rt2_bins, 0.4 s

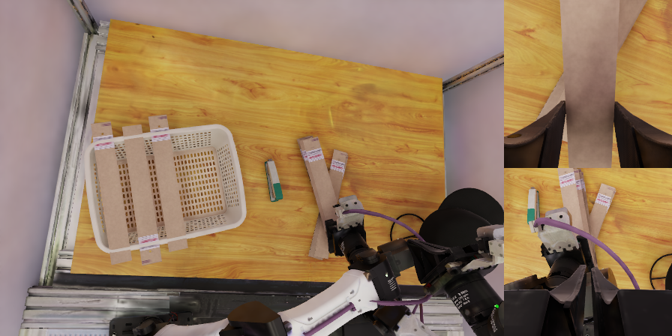R 224 -205 346, 77 7 -64, 9 -100 0, 4. L 237 -178 86, 56 -5 -83, 23 -95 21, 43. Camera 302 198 827, 13 -19 -97, -2 -98 19

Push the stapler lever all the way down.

0 127 126 131 129 126 128 242 137 125 124 126 127 128 254
